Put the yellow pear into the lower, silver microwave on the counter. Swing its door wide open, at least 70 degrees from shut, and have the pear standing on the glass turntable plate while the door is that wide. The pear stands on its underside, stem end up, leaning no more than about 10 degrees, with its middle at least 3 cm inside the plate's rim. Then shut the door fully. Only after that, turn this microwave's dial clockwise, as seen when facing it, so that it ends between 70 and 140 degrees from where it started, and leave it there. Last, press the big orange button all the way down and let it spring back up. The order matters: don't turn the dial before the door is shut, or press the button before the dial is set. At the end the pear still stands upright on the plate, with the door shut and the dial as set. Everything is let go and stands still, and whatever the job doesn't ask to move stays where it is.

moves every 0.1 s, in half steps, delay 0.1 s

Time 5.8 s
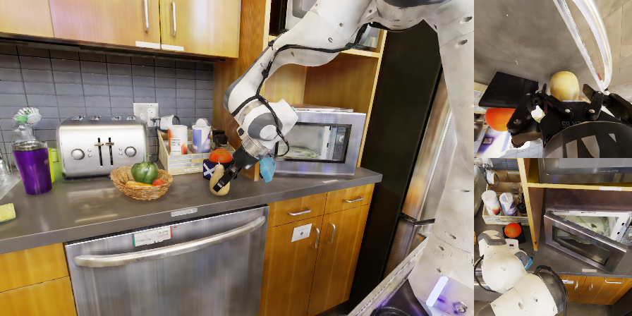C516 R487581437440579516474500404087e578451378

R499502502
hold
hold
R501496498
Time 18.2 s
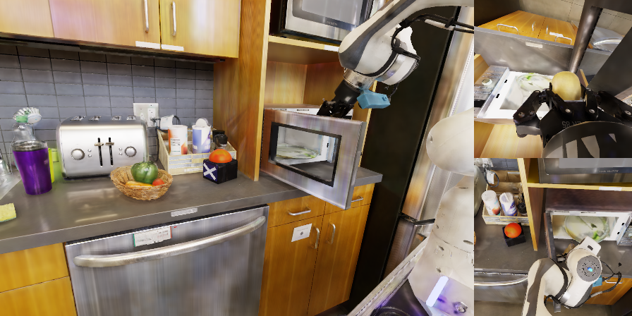C516 R577530459470585544417500444062e618441321

R502502505
R502500505
R502502505
R500502504
R500502504
R500502504
R498502504
R506512532502500501490
R513522558
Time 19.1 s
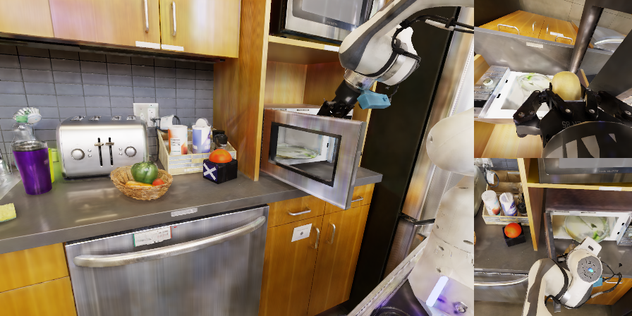C516 R578530459470585544417500444062e619441322

R517532581504500502490
R518538595
R518542604502498501490
R515542607502498501490
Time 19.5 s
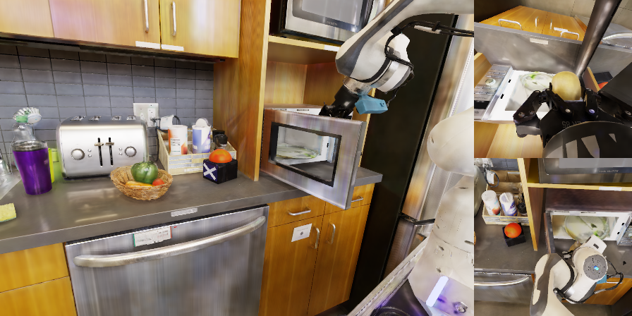C516 R581534468470583546416500446062e618438332

R511542609504498502490
R505542608
R503542607504498502490
R496544608
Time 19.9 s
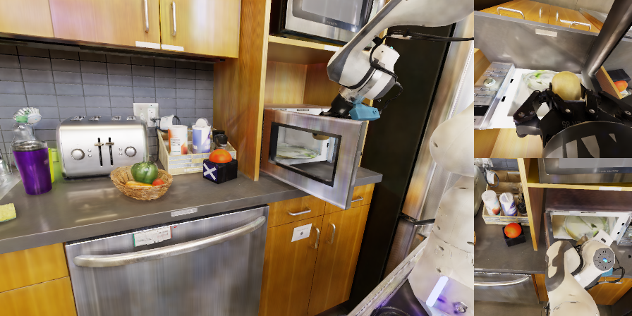C516 R583540481469582548416500446062e617436349

R491544608504498500490
R489546609506498501490
R482548608506500501490
R481550607
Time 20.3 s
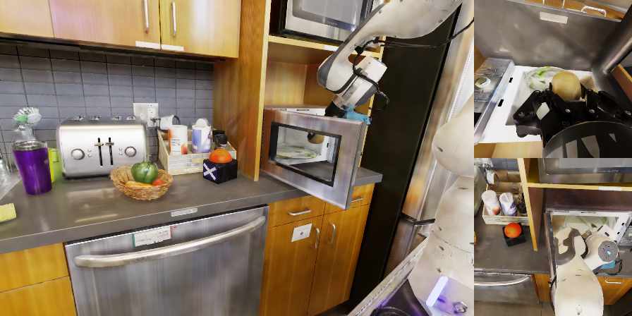C516 R583547494469581549415499447062e613438365

R479550606506500501490
R477550605506498501490
R476550603506498501490
R475546595506498501490
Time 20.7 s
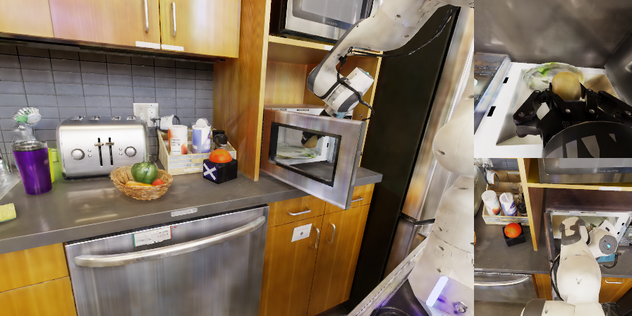C516 R581555506468580550415499448062e607442380

R476536580
R479532566
R483526554
R487520547
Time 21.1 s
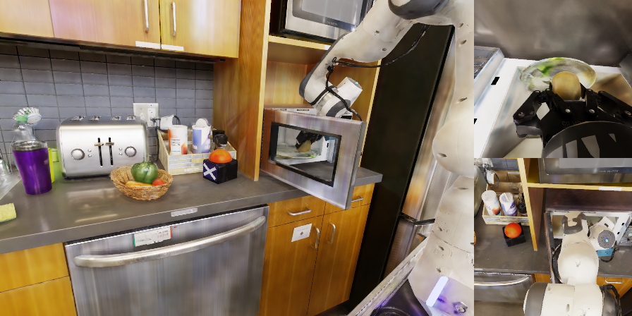C516 R578562515469580551414500448062e603448390

R492510537
R492508532
R494506529
R493508526
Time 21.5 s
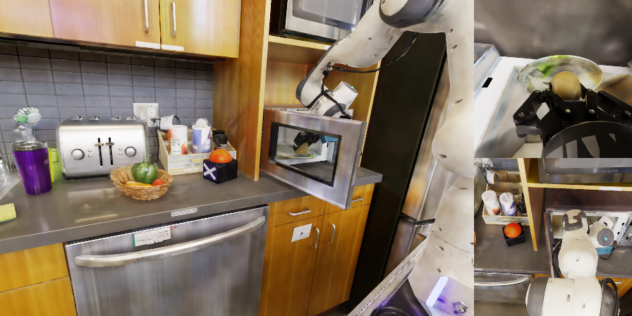C516 R577565519469580551414500448062e602451394

R493508526
R492510523
R492510523
R493504521
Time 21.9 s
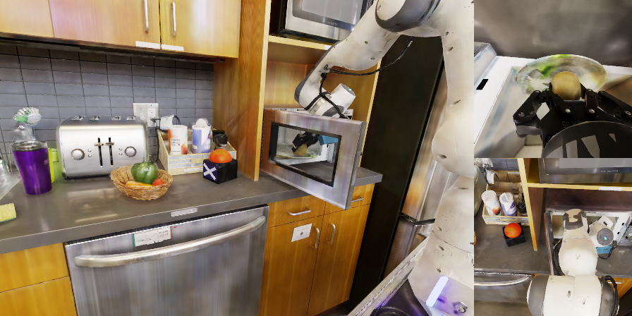C516 R576567520469580552414500448062e601452396

R496504516
R498504512
R499504511
R500504509
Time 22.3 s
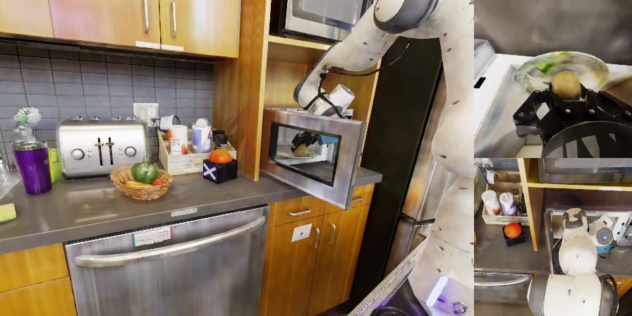C516 R576567522469579552414500448062e601453397

R500504509
R500504509
R499504506
R498504504
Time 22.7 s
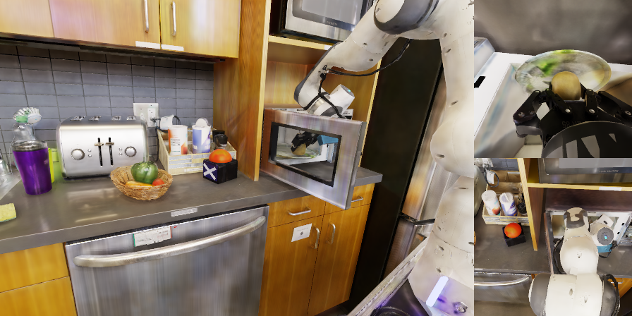C516 R576567523468579552415500448062e601453398

R498504499
R499504497
R497504496
R497504496
R497504496
R497504496
R497504496
R499504497
R499504497500500500524
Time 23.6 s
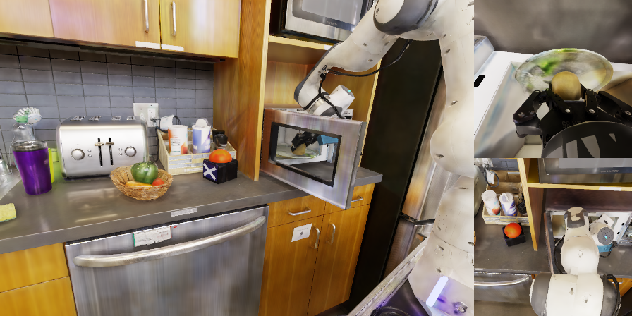C516 R576567523468579553415500448062e601454398

R499504497500500500524
R500504496500500500524
R501498498500500500518
R516450479502500501509
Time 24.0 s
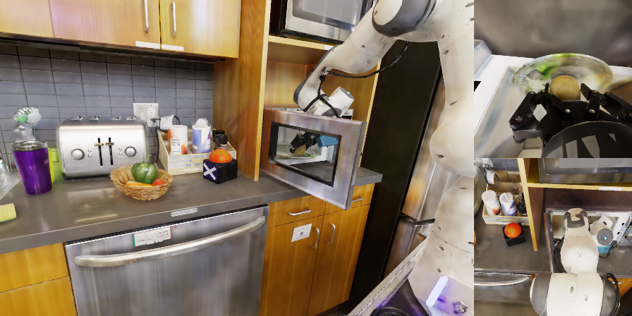C516 R575570522468580551415500447081e601454398

R530406459
R541374434
R548358408
R533388411
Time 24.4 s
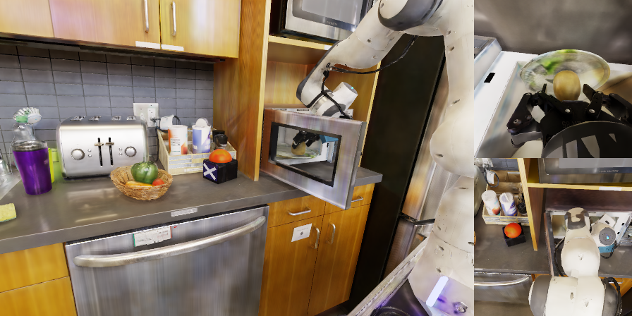C516 R579562521469579553415502447087e603451394

R518394396495494502500
R508398385491488500500
R494394373488482496500
R483388363488478496500
